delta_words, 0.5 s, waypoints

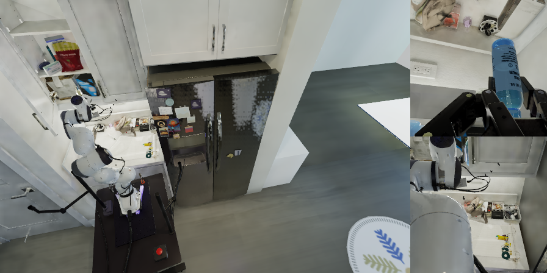R -951 986 1222, -35 74 57, -86 -1 -51, 30. Camera 1503, 0 72 69, 100 0 0

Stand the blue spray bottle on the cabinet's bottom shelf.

R left 8 up 123 away 69 tipnear 1 cw 3 tipright 1 close 30
